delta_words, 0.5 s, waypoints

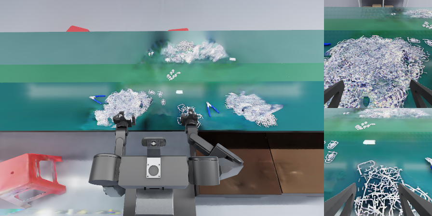R 168 1161 594, -3 42 91, 100 2 2, 66. L -266 1157 587, 1 35 94, 100 -1 0, 99. Camera 1237, -1 88 48, 100 1 0

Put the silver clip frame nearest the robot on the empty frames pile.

R left 149 down 32 away 145 tipnear 18 cw 2 tipright 1 close 10 L left 1 up 2
